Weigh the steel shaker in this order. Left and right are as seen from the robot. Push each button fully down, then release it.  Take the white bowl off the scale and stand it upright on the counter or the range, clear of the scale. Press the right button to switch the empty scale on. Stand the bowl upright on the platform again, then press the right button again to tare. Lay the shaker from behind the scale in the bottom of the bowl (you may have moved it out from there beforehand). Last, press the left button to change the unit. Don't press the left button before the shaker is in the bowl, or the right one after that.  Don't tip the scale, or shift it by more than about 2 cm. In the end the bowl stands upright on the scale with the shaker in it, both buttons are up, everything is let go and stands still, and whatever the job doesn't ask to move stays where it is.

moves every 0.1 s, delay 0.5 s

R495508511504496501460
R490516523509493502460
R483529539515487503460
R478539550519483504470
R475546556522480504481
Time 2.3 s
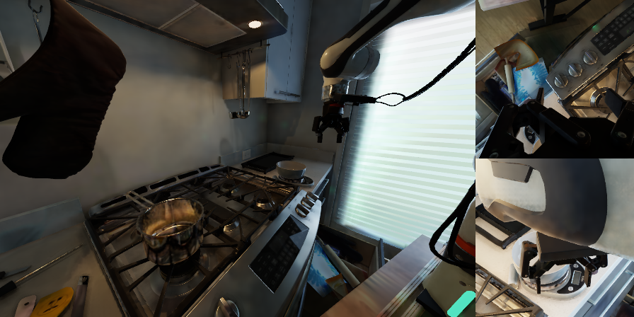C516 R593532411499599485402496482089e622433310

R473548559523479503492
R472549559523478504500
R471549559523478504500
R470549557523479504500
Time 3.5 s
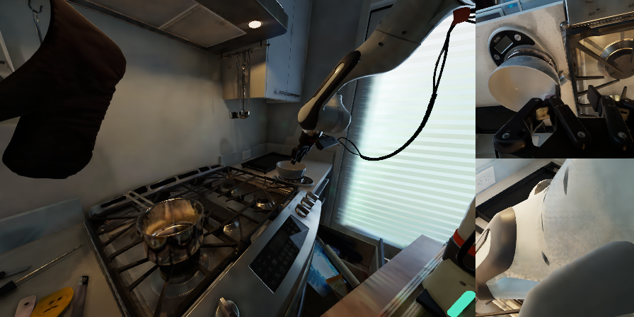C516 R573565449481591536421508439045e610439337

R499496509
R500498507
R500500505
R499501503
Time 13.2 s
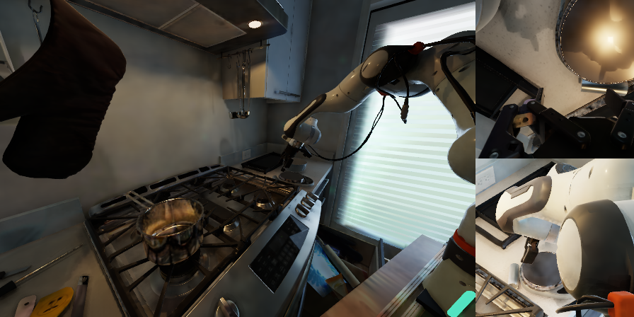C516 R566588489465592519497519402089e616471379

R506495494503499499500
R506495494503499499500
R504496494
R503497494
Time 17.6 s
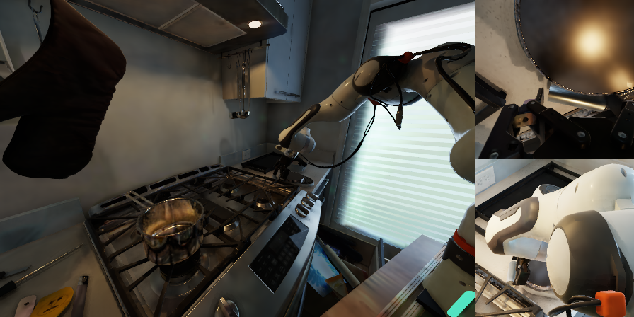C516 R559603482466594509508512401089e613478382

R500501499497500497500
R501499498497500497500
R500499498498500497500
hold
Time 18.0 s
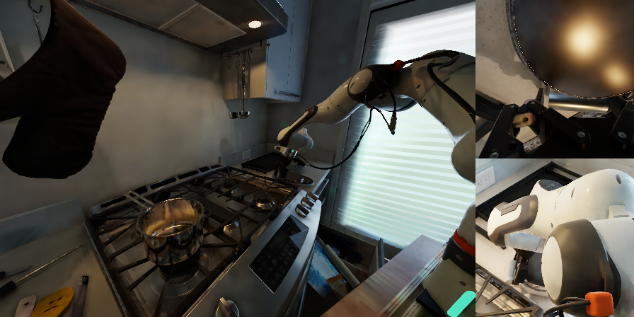C516 R559605483467594502502503400089e611482384

hold
hold
R502500500
R502500500
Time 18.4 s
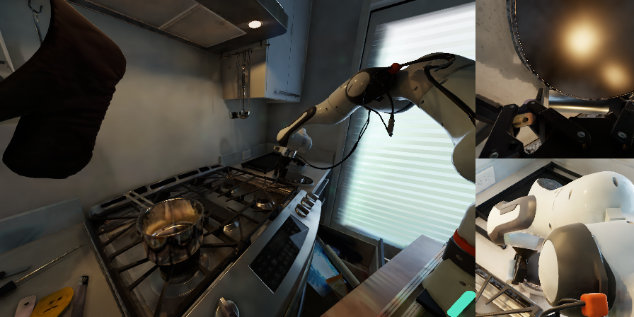C516 R559605483468595500501500400089e610484384

hold
hold
hold
R500500499500500501460
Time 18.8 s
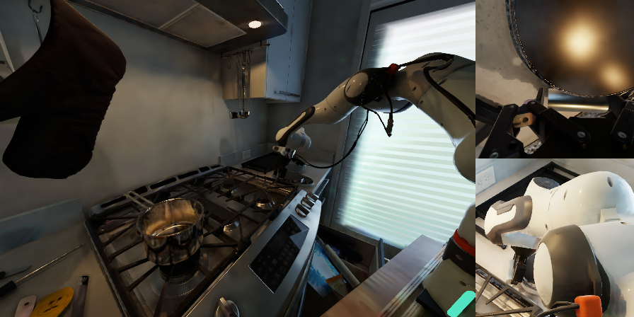C516 R558605483470595499501499400089e609484384

R500500499500500501460
R500500500500500501460
R500500499500500501460
R500500499500500501460
R500500499500500501460
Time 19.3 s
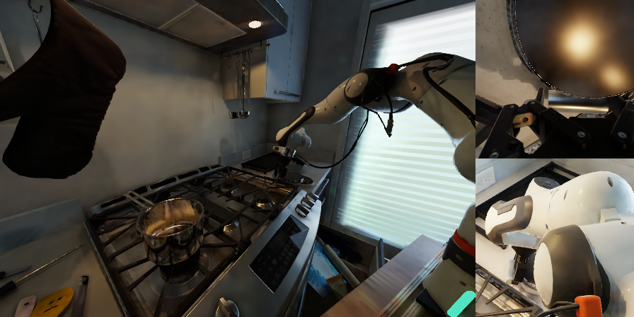C516 R559605483470595499501499400087e609484384

hold
hold
hold
R498500499
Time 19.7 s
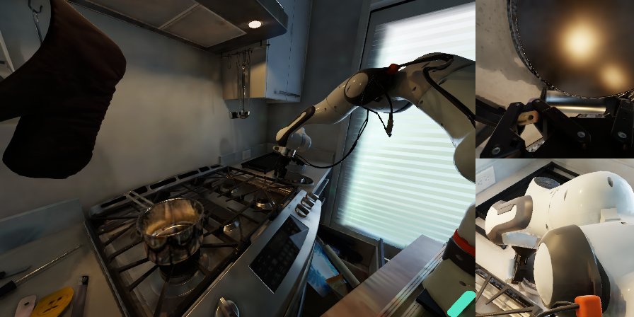C516 R559605483470595499501499400080e609484384

R498500499
R498500499
hold
hold
hold
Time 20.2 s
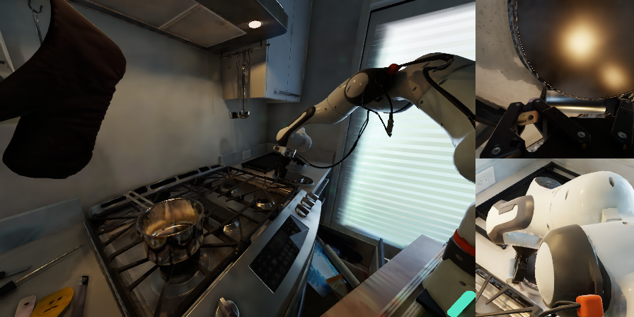C516 R559605483470595499501499400080e610484384

hold
hold
R500488500500508500490
R500476500500517500490
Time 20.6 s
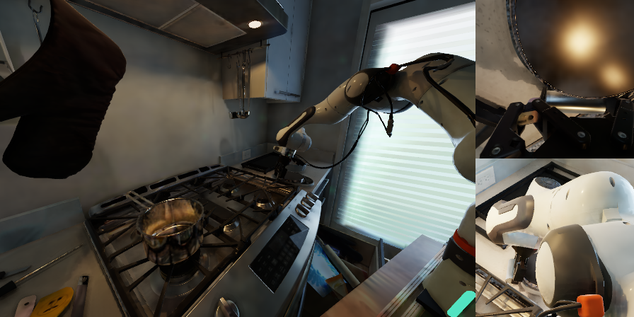C516 R559605483469595499501499400080e610484384

R502460501501528500490
R505447500501535499490
R517445500501539498490
R529448501500541497490
R543464504500542497490
R551478507500542497490
R556490509501542498490
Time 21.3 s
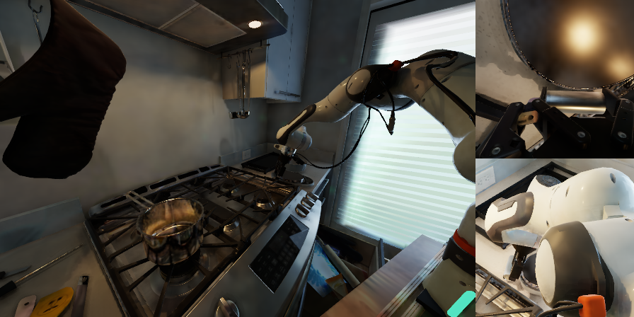C516 R558601484467594503486498401080e610481383

R555496510501542498490
R553497511501542498490
R551496512501542499490
R549494514502542499490
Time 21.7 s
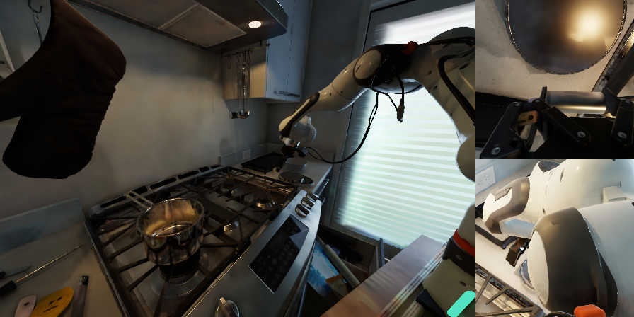C516 R565588487472595514450498414080e609470377

R549493515502541499490
R550494516502541499490
R550495518503541499490
R550498520503542499490
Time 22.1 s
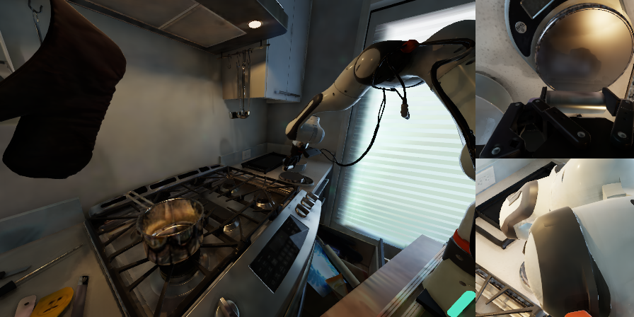C516 R582589490481596523420498441080e608468375

R549500522503542499490
R544508524503541498490
R540516525503541498490
R526524522503536498490
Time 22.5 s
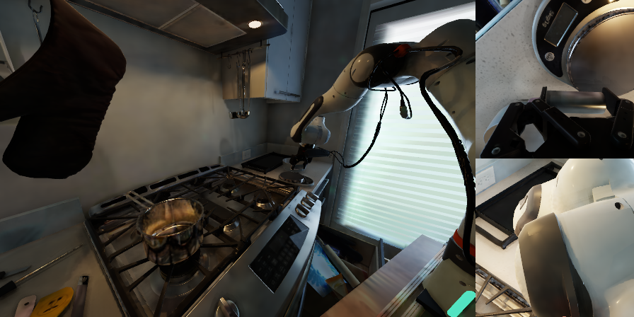C516 R598589493492596527403499477080e606468375

R513528519502532499490
R503526517502522499490
R498521516502513499490
R498513515502507499490
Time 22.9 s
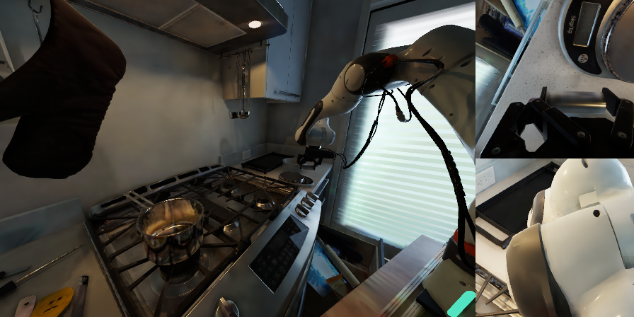C516 R614592495505596528402499518080e603472376

R499507515502504499490
R500499514502503499490
R500499512502503499490
R500499510502503499490
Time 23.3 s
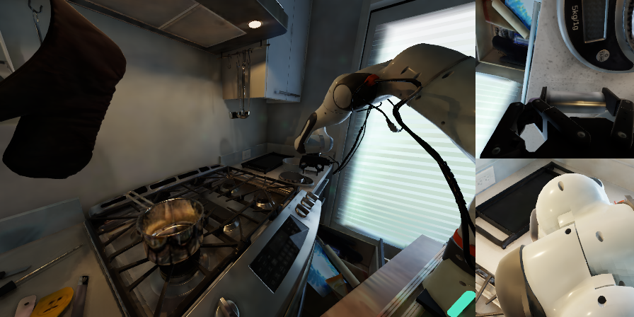C516 R619602497513596526411500545080e599480380

R500499510502503499490
R500499510501502499514
R500499510501502499509
R500499508501502499509
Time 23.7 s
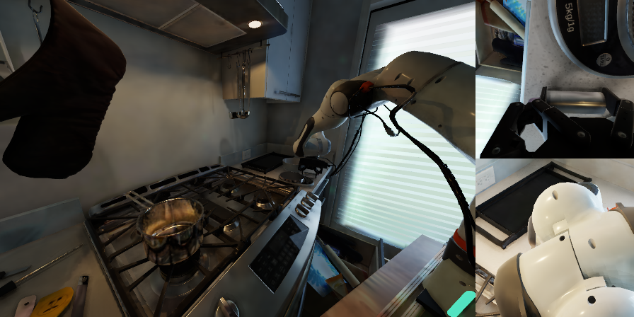C516 R619605498513596526412500547080e598484381

R499498505
R498497503
R498496501
R500496500
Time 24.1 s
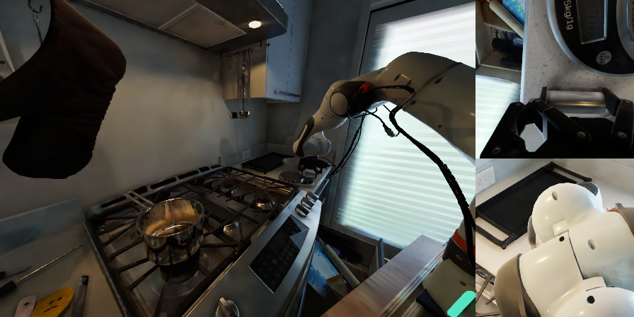C516 R619605499514596526412500548083e597484381

R501497499
R501498498
R501499498
R500499498
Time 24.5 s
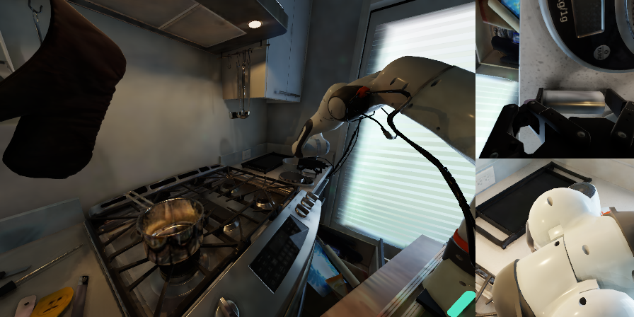C516 R619606500515595527413500549089e597487382

R500499498
R500499498
R500499498
R500499498
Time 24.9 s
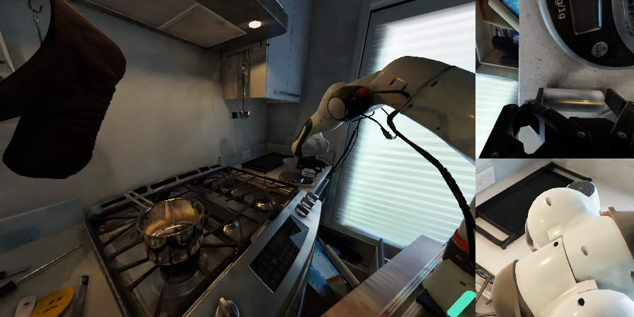C516 R619605501515595527413500549089e596487382

R500499498
R500499498
R500499498
R500499498
R500499498
R500499498
R500500498
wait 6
R499491499502492500500
R498482499504484500500
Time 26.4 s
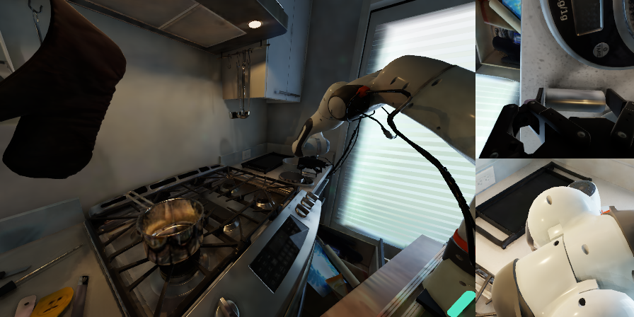C516 R619605500515595526413500549089e597486382

R497471496507476500500
R496463492509471500500
R493462484510467499460
R490464477510466499460
R486474468510466499460
R484483463510466498470
R482497465510466498460
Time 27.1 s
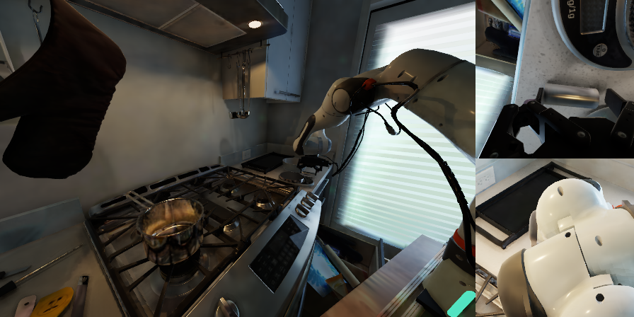C516 R618601500510594531406498535089e600481381

R482509469510466498460
R488517483509472498460
R495522495508477498468
R501520503506486498478
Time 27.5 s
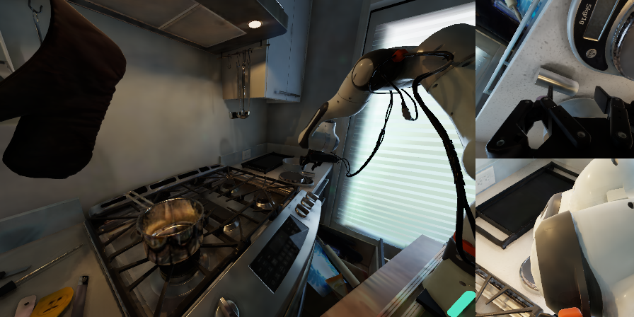C516 R613591496496591541400495500058e612469376

R503519506504493498489
R503516507503498499500
R502514507
R503512508
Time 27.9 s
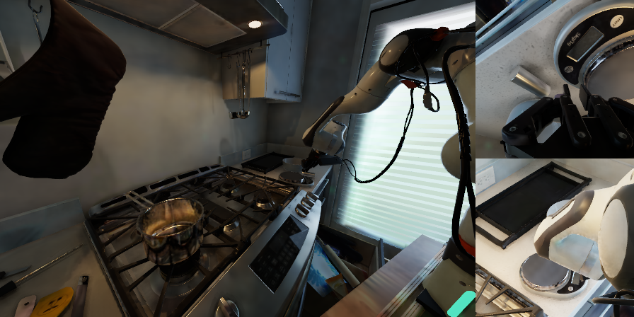C516 R605590488480587545406497465016e626464373

R505512507
R506512507
R504509506
R502505505
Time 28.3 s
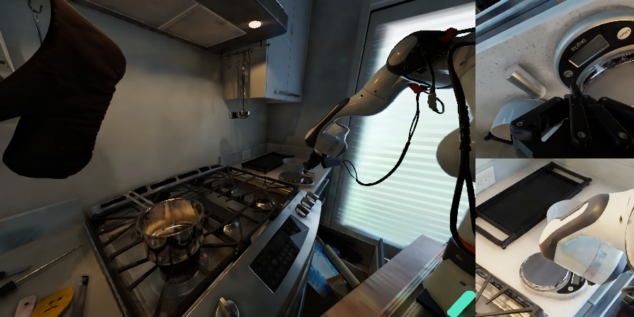C516 R605592487476586545410499456000e632466374

R501501504
R500498502
R499497500
R499498499
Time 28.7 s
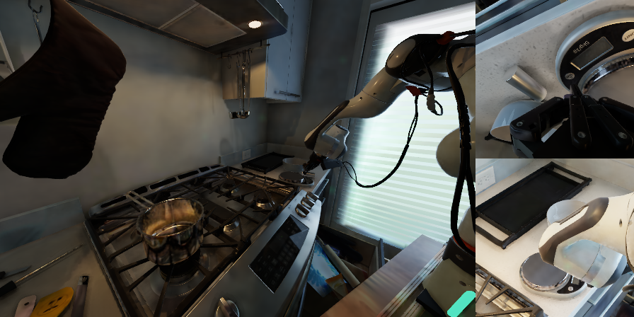C516 R605594488477586546410500456000e633467375

R499499498
R499499497
R499499497
R499499497
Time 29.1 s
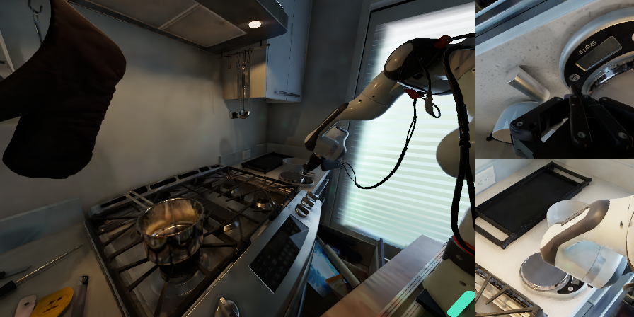C516 R606595489477585547410500457000e633469376

R499499497
R499499497
R499499497
R499499497
R500499497
R500499498
R501499498
R501499498
R501500498
R501500498
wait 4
R502504499
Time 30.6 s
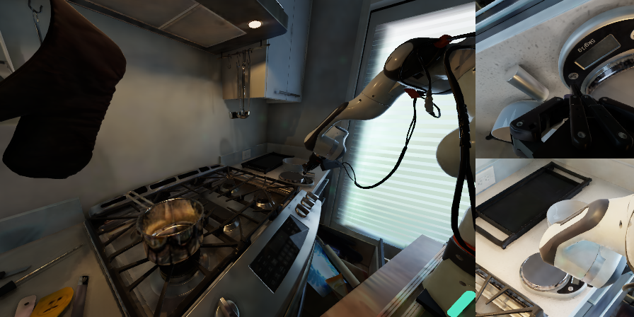C516 R606595489477585547410500456000e633469376

R502507498
R502509498
R501510499
R501511501
R501512503
R501513504
R501514505
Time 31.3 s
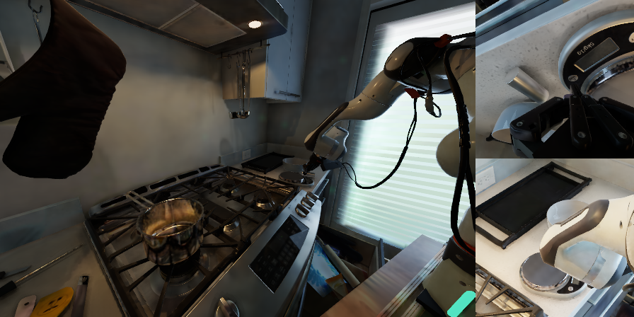C516 R606596488477586546410500457000e633468376

R501515506
R501516507
R501515508
R501515508
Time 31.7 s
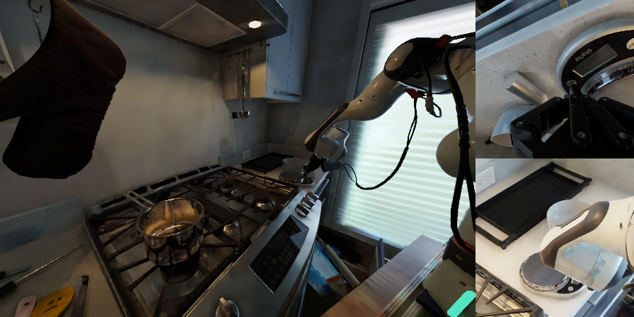C516 R606597487477586545410499457000e633469376

R501515508
R501515508
R501515508
R501515508
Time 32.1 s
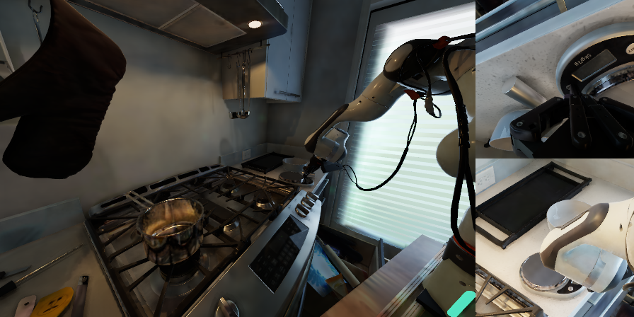C516 R606598486477586545410499456000e633469376

R501515508
R501515508
R501515508
R501517508
R501519509
R501521510
R501523511
R501523510
R501523510
R501523509
R501523509
R501523508
R501523508
R501523508
R501523508
R504499497501498499500
R507475486501496498500
R500463501501492496540
R491453518501489494540
R479458540501487493540
R471468557501487493531
R466480568501488494521
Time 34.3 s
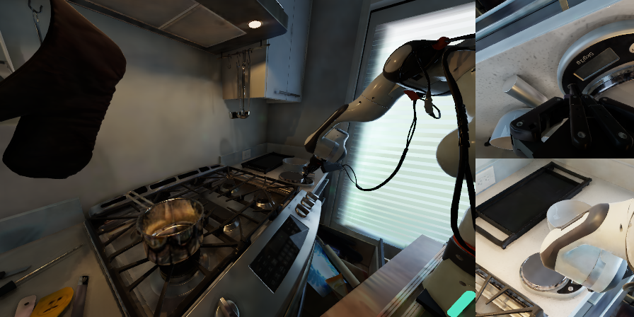C516 R606598487478586545410500456000e633469376

R466489574501488494511
R472499570501490495500
R479507564501491496500
R488513548501495497500
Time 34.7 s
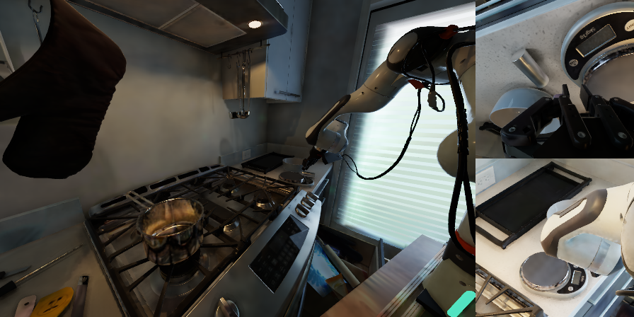C516 R603584493478587543416506446034e628464373

R494514534501497499500
R498514523
R499511516
R499509513
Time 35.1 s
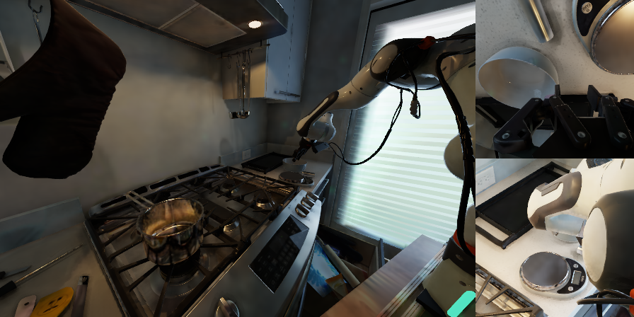C516 R595577506479589541422510438045e622468377

R498508512
R498506511
R498503510
R499500507
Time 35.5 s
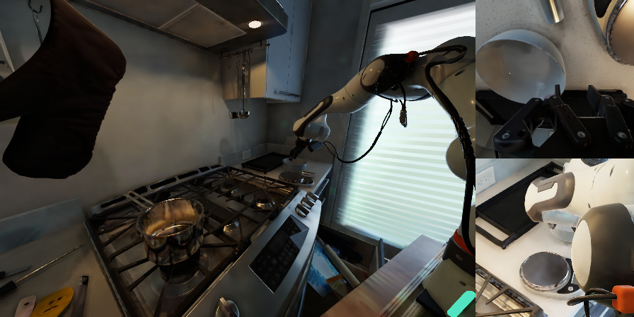C516 R593578514479589541424511436045e620475381

R499498504
R500497501
R500497499
R500498498
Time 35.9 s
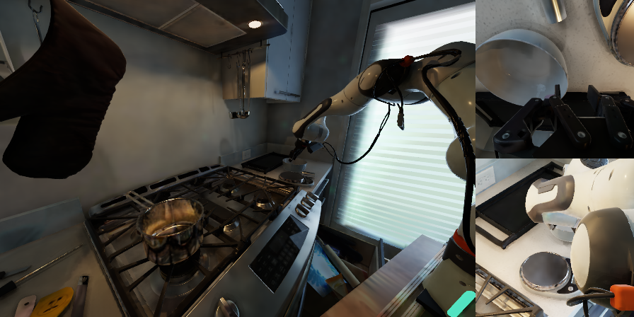C516 R593581515479589540424511436045e620478382

R500499497
R500499497
R500499497
R500499497
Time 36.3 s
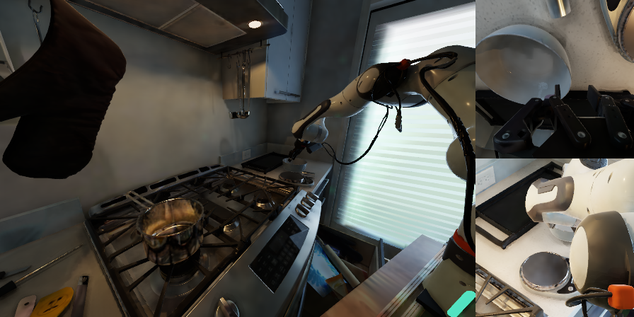C516 R593581517479589541424512436045e620480383

R500499497
R500499497
R500499497
R500499497
R500499497
R500499497
R500499497
R500499498
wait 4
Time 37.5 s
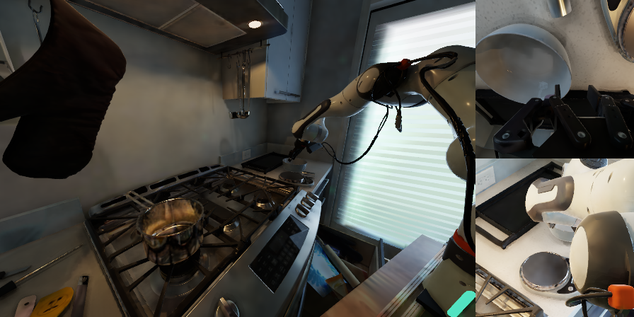C516 R593581517479589541425512435045e620480383

R498510504
R496520509
R494529514
R491536520
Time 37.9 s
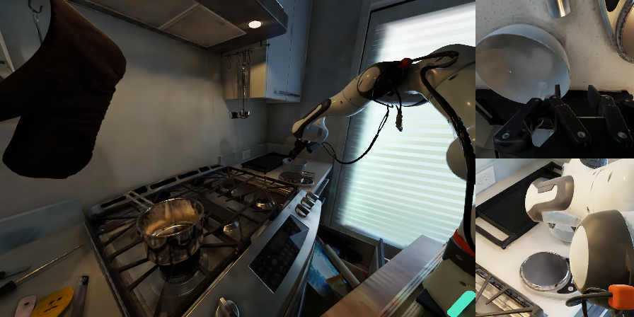C516 R592580517479589541425512435045e620479383

R490536524
R490534527
R493524524
R496515521503500499500
R498508518503500498500
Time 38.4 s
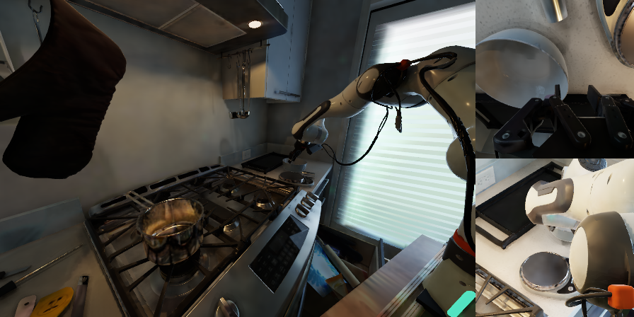C516 R592584516479589539425511435045e620481384

R499504516503500498500
R500504514
R500505513
R500504512502501499460
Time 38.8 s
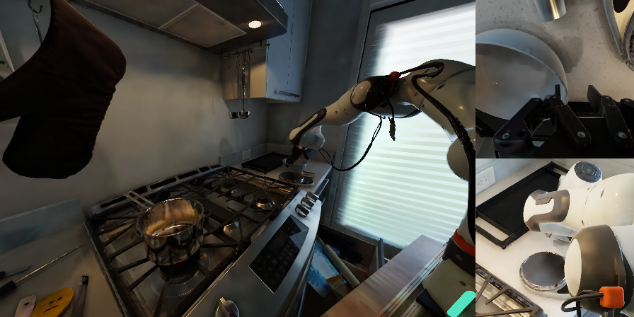C516 R590592518477589539425509435045e619488387

R500501511502501499460
R500496510502501500460
R501494507501501500470
R501494504500501500480
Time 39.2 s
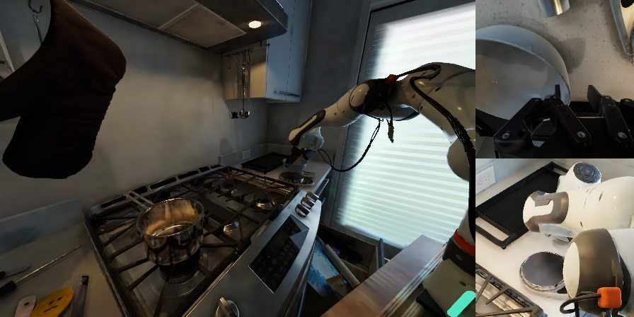C516 R589593520478589540425510435045e618490387

R501497500499501500491
R500498499500501500495
R500499499500501500495
R500499499500500500495
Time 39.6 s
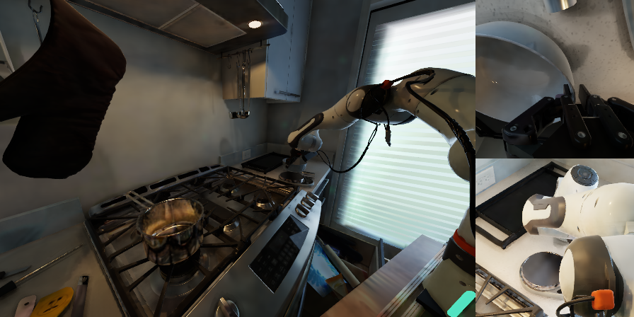C516 R589595522479589541426512434015e617494388

hold
hold
hold
hold
